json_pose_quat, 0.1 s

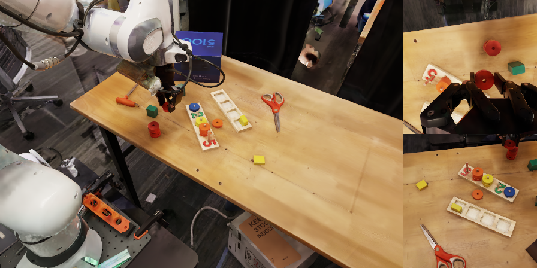R 433 65 115, 0 -5 -100, 3 100 -5, 36. Camera 20 -427 698, 50 43 -75, 65 -76 0
{"arm": {"position": [0.433, 0.065, 0.115], "rotation": [0.000, -0.013, -1.000, 0.024], "gripper": 0.036}}

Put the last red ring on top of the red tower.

{"arm": {"position": [0.396, 0.086, 0.105], "rotation": [0.038, 0.022, -0.999, 0.006], "gripper": 0.000}}
